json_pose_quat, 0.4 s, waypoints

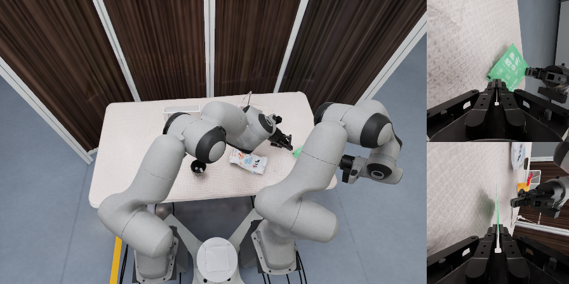R 348 -541 52, 56 75 -35, 14 33 93, 4. L 403 -406 54, -26 -74 -62, -21 -59 78, 1. Camera -192 21 1113, 52 -4 -85, -7 -100 0
{"right": {"position": [0.348, -0.541, 0.052], "rotation": [0.201, 0.223, 0.790, 0.534], "gripper": 0.004}, "left": {"position": [0.403, -0.406, 0.054], "rotation": [0.427, 0.888, -0.154, -0.074], "gripper": 0.001}}

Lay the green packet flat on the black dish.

{"right": {"position": [0.334, -0.470, 0.113], "rotation": [0.200, 0.224, 0.792, 0.532], "gripper": 0.000}, "left": {"position": [0.402, -0.292, 0.117], "rotation": [0.433, 0.895, -0.096, -0.048], "gripper": 0.000}}
